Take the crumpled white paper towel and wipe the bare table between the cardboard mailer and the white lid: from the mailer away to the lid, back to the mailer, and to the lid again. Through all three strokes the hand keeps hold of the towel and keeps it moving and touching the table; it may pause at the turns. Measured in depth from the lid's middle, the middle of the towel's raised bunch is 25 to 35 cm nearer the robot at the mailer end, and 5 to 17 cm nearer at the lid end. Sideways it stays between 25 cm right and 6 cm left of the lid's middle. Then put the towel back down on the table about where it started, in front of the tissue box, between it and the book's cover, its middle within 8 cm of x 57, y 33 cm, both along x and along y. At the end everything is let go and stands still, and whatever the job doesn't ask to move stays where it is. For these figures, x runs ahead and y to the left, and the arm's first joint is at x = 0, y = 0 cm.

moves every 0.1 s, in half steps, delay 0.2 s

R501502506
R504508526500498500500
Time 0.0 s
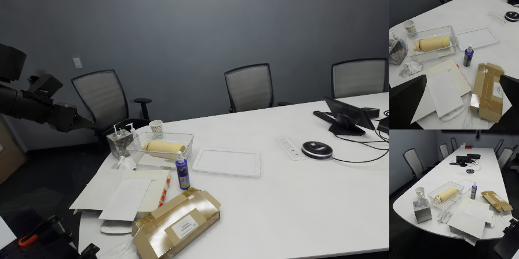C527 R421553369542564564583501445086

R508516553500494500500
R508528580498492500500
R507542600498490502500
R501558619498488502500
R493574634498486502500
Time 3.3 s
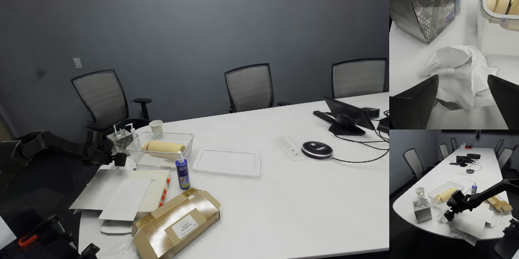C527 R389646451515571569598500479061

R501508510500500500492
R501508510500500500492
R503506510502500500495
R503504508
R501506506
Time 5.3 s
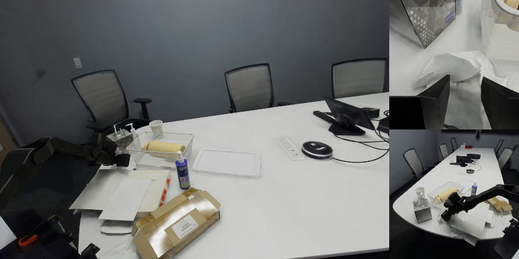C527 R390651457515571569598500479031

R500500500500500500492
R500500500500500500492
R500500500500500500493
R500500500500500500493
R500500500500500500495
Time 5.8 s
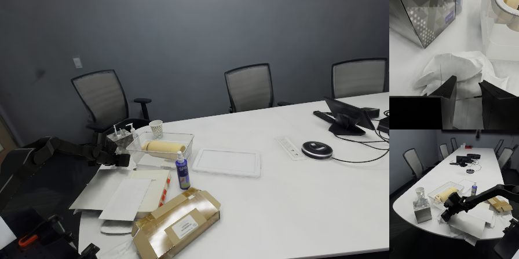C527 R390651457515571569598500479016

R500500500500500500494
R500500500500500500495
R500500500500500500495
R500500500500500500495
R500500500500500500495
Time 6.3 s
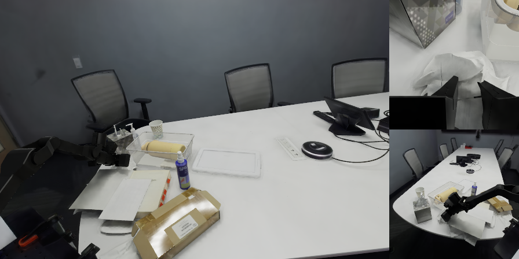C527 R390651457515571569598500479012

R500500500500500500495
R500500500500500500506
R500490498500504500500
R497478494500508500500
R497468494502510500500
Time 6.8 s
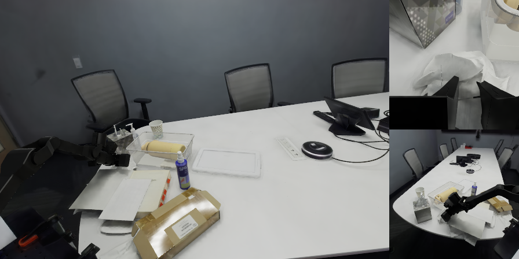C527 R390651457515571569598500479011

R497468494502510500500
R497470494502508500500
R499470494502508500500
R499478496502506500500
R499478494502506500500
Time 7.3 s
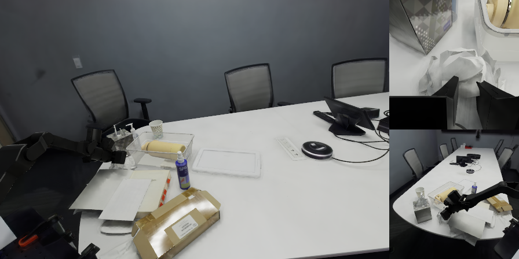C527 R389643456521570569596500472012

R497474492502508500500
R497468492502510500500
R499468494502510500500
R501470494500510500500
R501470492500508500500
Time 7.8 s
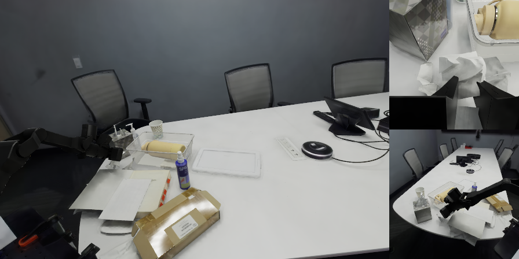C527 R389637454526569568594500465012

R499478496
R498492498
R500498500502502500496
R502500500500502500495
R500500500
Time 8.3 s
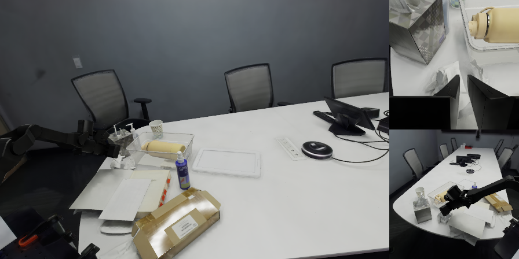C527 R389633453528568567592499462000

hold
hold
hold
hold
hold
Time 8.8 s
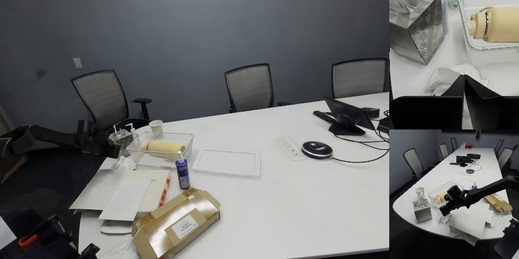C527 R389633454529568567592499461000

R499510494498498500540
R495514491498496500540
R495516491498496500540
R495512493500496500519
R497510492
R499510492500496500500
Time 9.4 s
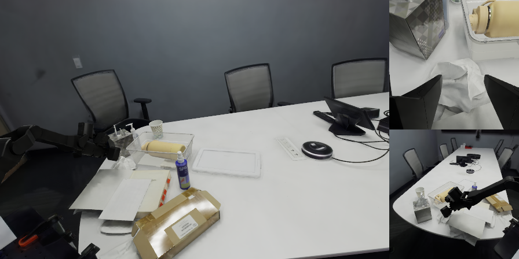C527 R388636452527569567593499463053

R497508494
R497508494
R497504496498498500500
R497506496
R497506496
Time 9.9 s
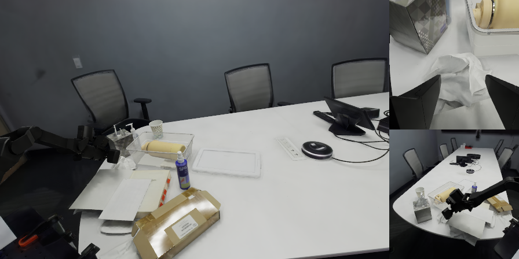C527 R387638450526570567594499465053

R497508494500498502500
R497506494
R497504496500498500500
R497506496
R499506496500498500500
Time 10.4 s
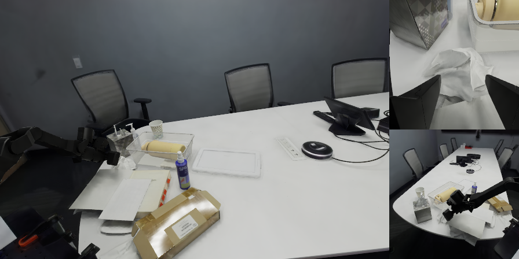C527 R386640448524571567594500467053

R497506496500496500500
R497506496
R498504498
hold
hold
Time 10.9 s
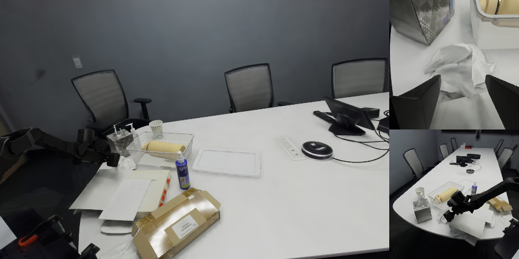C527 R386642447522571567595500469053

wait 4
R503508508498500500495
R506514515500500500495
R507518517
R506518515
R504514516
R506512513
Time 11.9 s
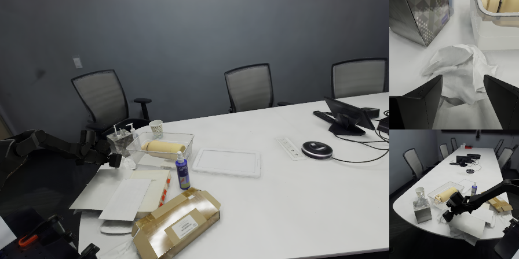C527 R387645450523571567595499468048

R505510509
R503510508500498500495
R503510508500498500495
R503510510
R501508510
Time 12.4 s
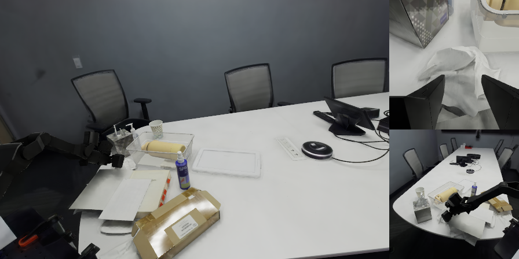C527 R388648453522571567595499469041

R501508508
R501508506
R503506506
R501508506
R503506508
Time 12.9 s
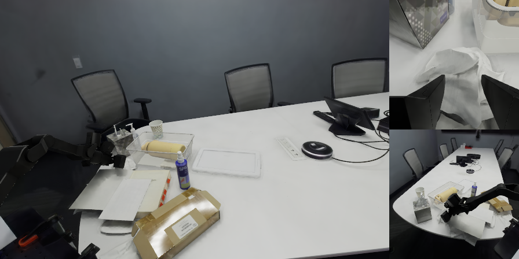C527 R389649455522571567595500469043

R501506506
R503506506
R503508506
R503508506
R503508506
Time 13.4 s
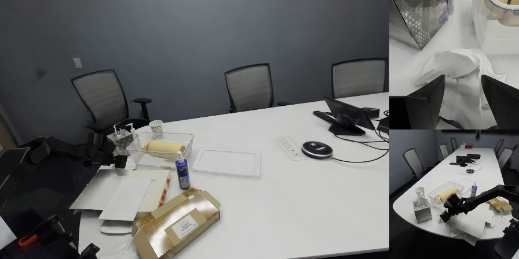C527 R390651456523570567595499469043

R501504506
R500504502
hold
R500500500500500500495
R500500500500500500495
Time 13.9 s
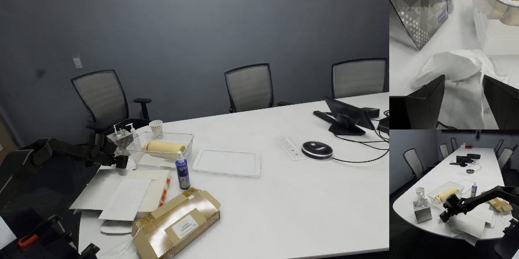C527 R390652457522571567595499469043

R500500500500500500492
R500500500500500500492
R500500500500500500492
R500500500500500500492
R500500500500500500492
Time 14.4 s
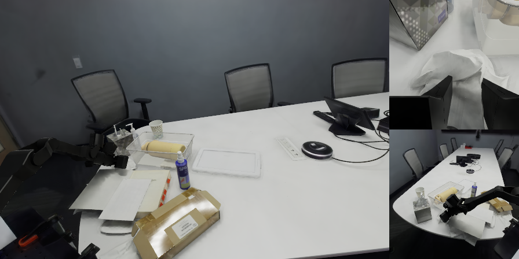C527 R390652457522571567595499469028

R500500500500500500493
R500500500500500500492
R500500500500500500493
R500500500500500500494
R500500500500500500495
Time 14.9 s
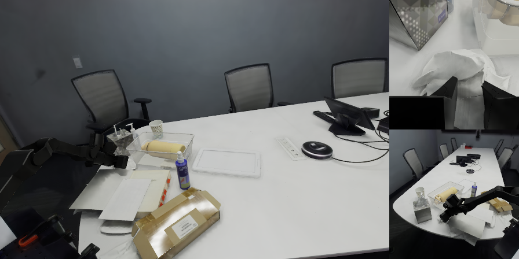C527 R390652457522571567595499469013

R500500500500500500495
R500500500500500500495
R500500500500500500495
R500500500500500500506
hold
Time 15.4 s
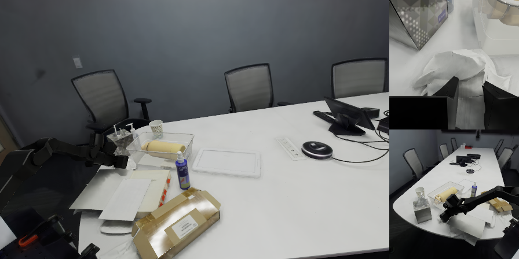C527 R390652457522571567595499469012

hold
hold
R500500500500500500506
R500490498
R499478496500504500500
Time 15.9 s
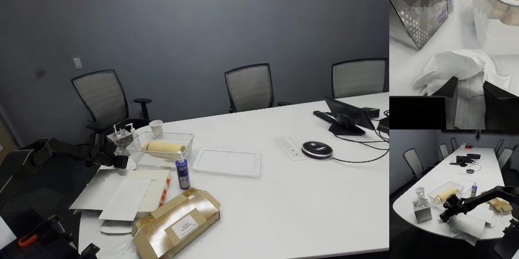C527 R390652457522571567595499469013

R497470494502506500500
R495466497502506500500
R497468494502506500500
R497468496502506500500
R499478496
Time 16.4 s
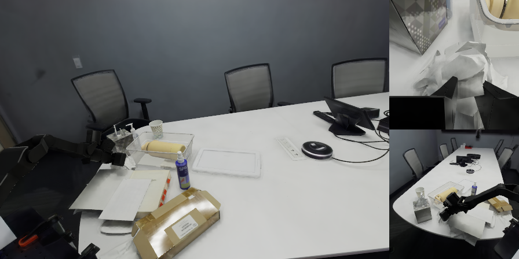C527 R389646456525570567594499466013

R499476496502504500500
R499474494502506500500
R497468494502508500500
R497468494502506500500
R497470494500506500500
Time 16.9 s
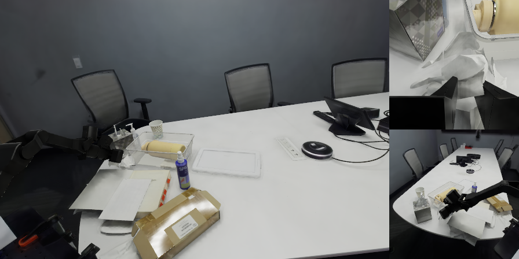C527 R389639455529569567592499461013

R497470494502506500500
R497480496
R500492498
hold
hold
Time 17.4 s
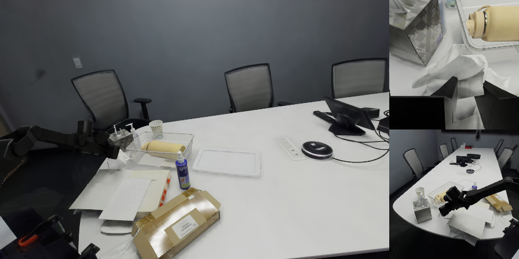C527 R389634454531568566591499458013

hold
R510492499
R537474489500504502500
R577452471500508500500
R612428449502510500500
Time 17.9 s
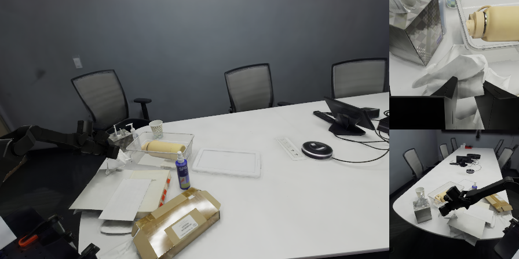C527 R391632453531568566590500457013

R635414428502512500500
R648406404502514500500
R650400379504518497500
R645404358503518495500
R628412342503518495500
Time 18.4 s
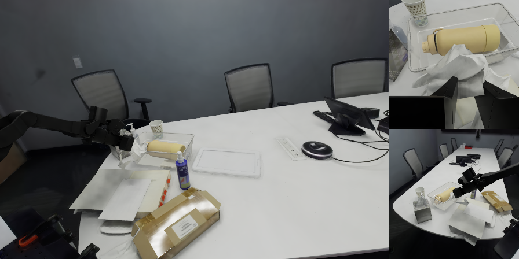C527 R424610434539567563584501446013

R609422332503518495500
R585434334504516497500
R564448343503516495500
R542460360503514495500
R525474383501510496500
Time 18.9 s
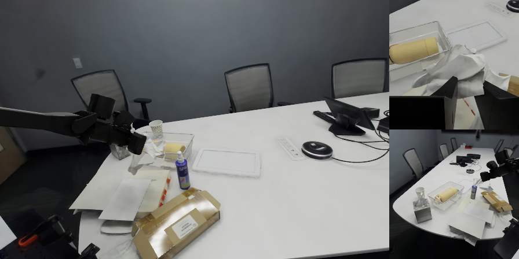C527 R450590394551563559575501434013

R516482413501508496500
R505492451
R499496482
R499500496
hold
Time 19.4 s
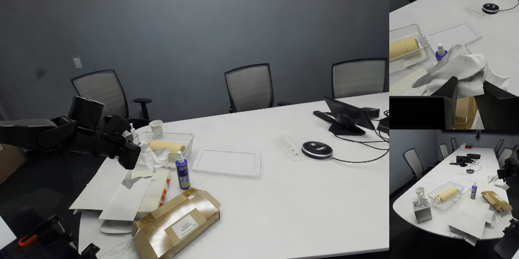C527 R453585375556561556571500429014

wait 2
R506502501
R527506506502504500500
R558510512504508497500
R589516513505512495500
R611526514507514493500
R628538508507516491500
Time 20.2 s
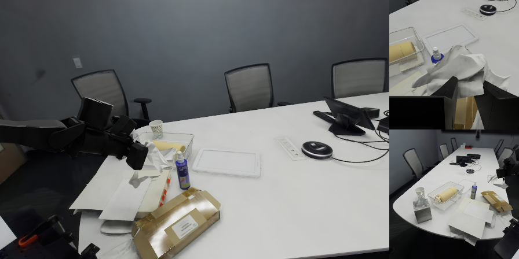C527 R463587377560559555568500426014

R639552498507516491500
R647564485507518491500
R648576474506518489500
R640582461506518489500
R628588449506516489500
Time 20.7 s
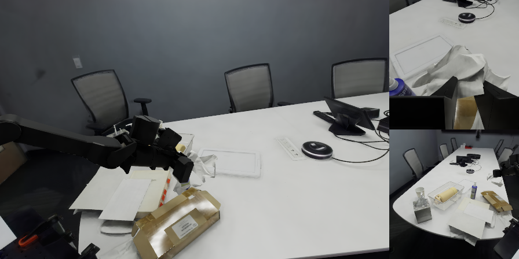C527 R498602375572551548556500417014

R613588443506516489500
R593582444505514491500
R571572447503512493500
R549552461503508493500
R528534474501506496500
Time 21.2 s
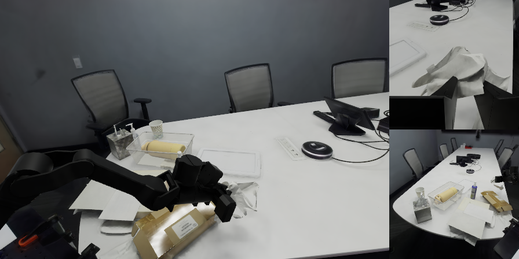C527 R523625361581543540544500410014

R511514492
hold
hold
hold
hold
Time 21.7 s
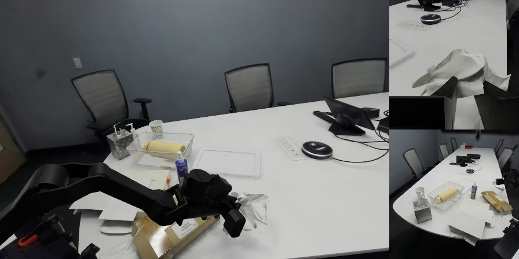C527 R527629358583541539542500409014

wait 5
R498512500
R498522500500498500500
R496532501
R496532503
R497530505500498500500
R496532503
R496532503500496500500
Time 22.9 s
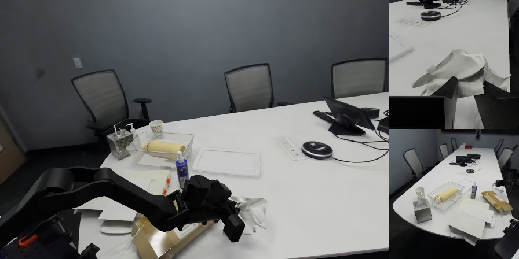C527 R526635358582541539543500410014

R498524502
R504514512
R509510523500498500500
R512510527
R512510527500496500500
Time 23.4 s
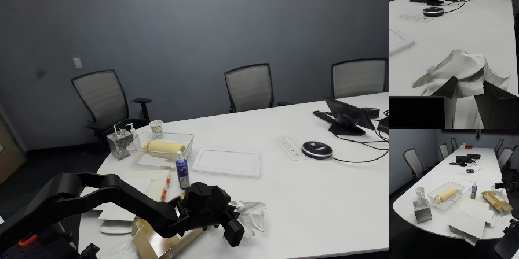C527 R526640361582541541545500411014

R512510525
R512510525
R510510525500498500500
R504512526500496500500
R500510528500494500500
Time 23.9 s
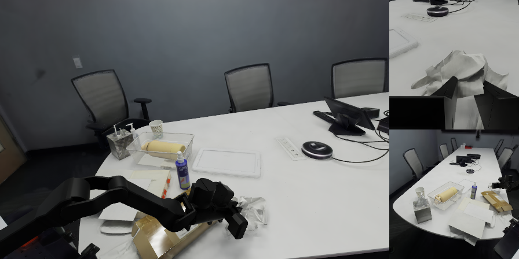C527 R529643367581540543548499412014

R496508529
R496510529500496502500
R498508529500496500500
R497510523
R493504521500496500500
